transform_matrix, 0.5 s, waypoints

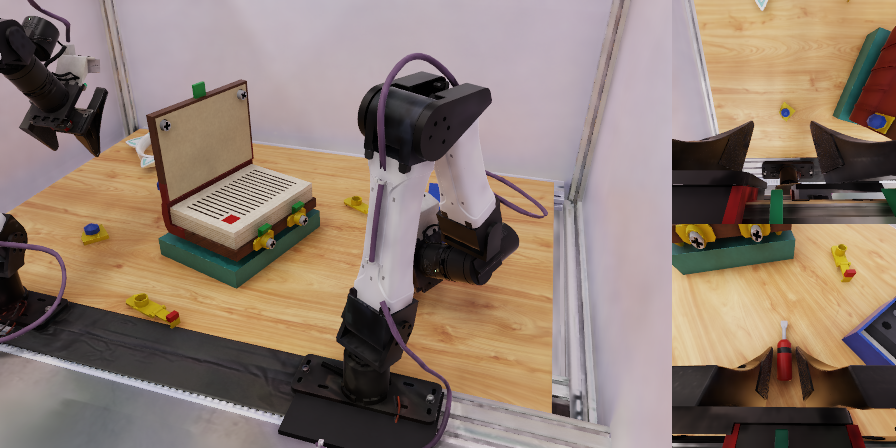R 267 -286 21, 48 80 -36, 86 -50 3, 36. L 257 327 186, 58 -1 -82, -1 -100 0, 89. Camera -556 -440 623, 81 26 -52, 30 -95 0
right matrix: 0.158 0.864 0.478 0.267 0.321 -0.503 0.802 -0.286 0.934 0.027 -0.357 0.021; gripper: 0.036
left matrix: 0.817 -0.007 0.577 0.257 -0.003 -1.000 -0.007 0.327 0.577 0.004 -0.817 0.186; gripper: 0.089

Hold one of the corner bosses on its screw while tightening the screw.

right matrix: 0.161 0.864 0.477 0.267 0.319 -0.503 0.803 -0.286 0.934 0.023 -0.356 0.021; gripper: 0.000
left matrix: 0.816 -0.001 0.579 0.257 0.006 -1.000 -0.010 0.327 0.579 0.012 -0.816 0.186
